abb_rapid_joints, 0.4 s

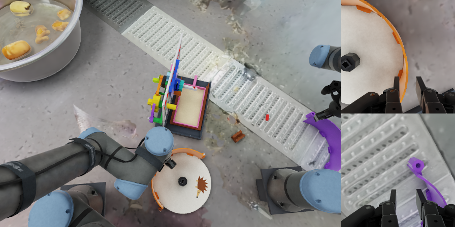R joints -106 -115 -116 -217 -85 150, 279 -625 139, 2 -10 -99, 22 -97 10, 28. L joints -128 -91 -148 -31 90 -170, 160 85 146, 0 0 -100, 75 66 0, 24. Camera 43 84 973, 34 -6 -94, -8 -100 3
T_ROB_R: MoveAbsJ [-105.9,-114.7,-116.1,-216.7,-84.7,150.3], vmax, fine, tool0;
T_ROB_R: g_MoveTo 28.4;
T_ROB_L: MoveAbsJ [-128.3,-91.1,-148.4,-30.9,89.9,-170.4], vmax, fine, tool0;
T_ROB_L: g_MoveTo 23.7;

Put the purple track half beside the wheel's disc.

T_ROB_R: MoveAbsJ [-112.7,-117.6,-111.8,-219.0,-86.6,136.7], vmax, fine, tool0;
T_ROB_R: g_MoveTo 28.5;
T_ROB_L: g_MoveTo 23.1;
